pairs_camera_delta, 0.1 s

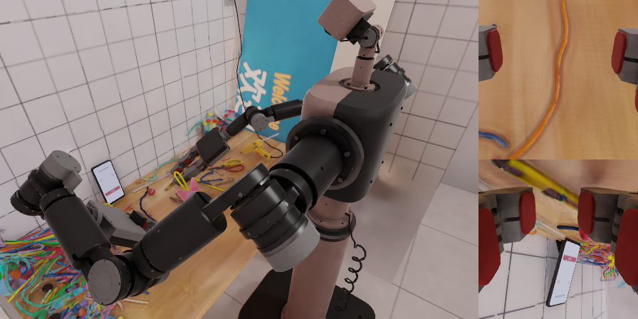R -266 77 1247, -76 63 12, 33 55 -77, 45. L -216 240 909, 45 38 81, 71 40 -58, 106. Camera 788, 0 -83 -56

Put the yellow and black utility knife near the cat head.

R: position x=+8 y=+4 z=-4 rotation rx=+0.0 ry=-0.1 rz=+0.0 grip=+1 | L: position x=+0 y=+0 z=+0 rotation rx=+0.0 ry=+0.1 rz=+0.0 grip=+1
